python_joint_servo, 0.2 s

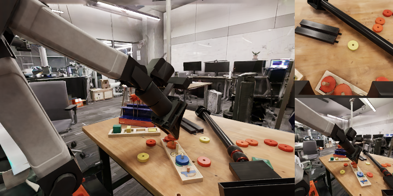R joints -4 73 45 -17 0 0, 330 -24 58, 71 -5 -70, -7 -100 0, 32. Camera -11 -314 276, 63 75 -21, 76 -64 -3
arm.servo_j([-0.071, 1.276, 0.792, -0.293, 0.004, 0.000])
arm.gripper.move(0.032)

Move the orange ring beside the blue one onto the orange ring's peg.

arm.servo_j([-0.074, 1.288, 0.771, -0.262, -0.001, -0.002])
arm.gripper.move(0.000)
